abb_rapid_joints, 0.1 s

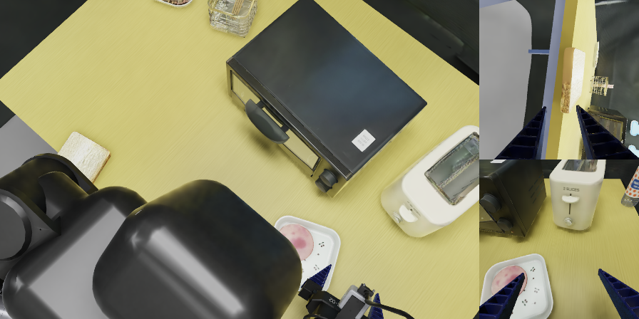R joints 47 -20 15 -143 -7 30 -89, 253 -207 132, 82 14 -55, 16 -99 -2, 103. L joints 53 27 -30 -75 49 -64 8, -2 381 16, 83 39 -41, 37 17 91, 43. Camera 75 -67 1178, 21 18 -96, 65 -76 0
T_ROB_R: MoveAbsJ [46.8,-20.2,14.7,-143.5,-7.3,29.8,-88.5], vmax, fine, tool0;
T_ROB_R: g_MoveTo 103.4;
T_ROB_L: MoveAbsJ [52.9,27.2,-29.9,-74.6,49.3,-64.2,8.4], vmax, fine, tool0;
T_ROB_L: g_MoveTo 42.6;

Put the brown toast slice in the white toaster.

T_ROB_L: MoveAbsJ [52.9,27.3,-29.9,-74.8,49.5,-63.9,8.1], vmax, fine, tool0;
T_ROB_L: g_MoveTo 41.5;
